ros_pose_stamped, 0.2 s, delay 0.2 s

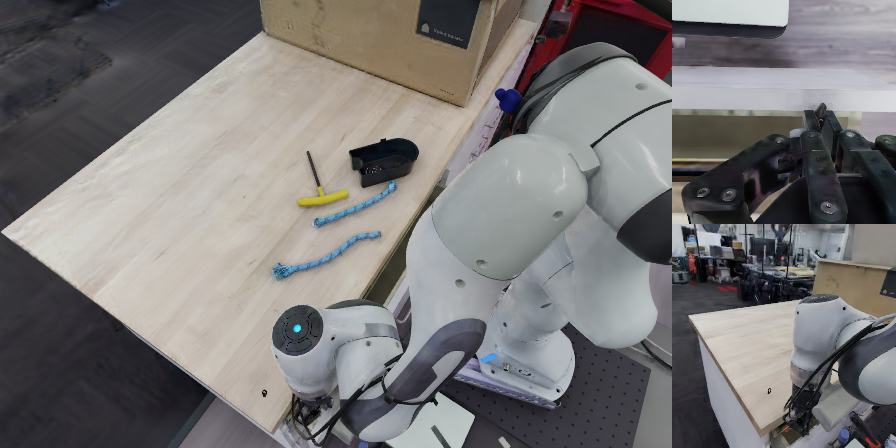R 253 334 -26, -9 -1 -100, -3 100 0, 10. Camera 132 472 841, 32 -47 -82, -83 -56 0
pose: {position: {x: 0.2526, y: 0.3341, z: -0.0264}, orientation: {x: 0.013, y: -0.999, z: 0.002, w: 0.047}}
gripper: {position: 0.0097}

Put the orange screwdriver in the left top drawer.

pose: {position: {x: 0.2714, y: 0.3331, z: -0.0502}, orientation: {x: 0.013, y: -0.998, z: 0.001, w: -0.065}}
gripper: {position: 0.0003}
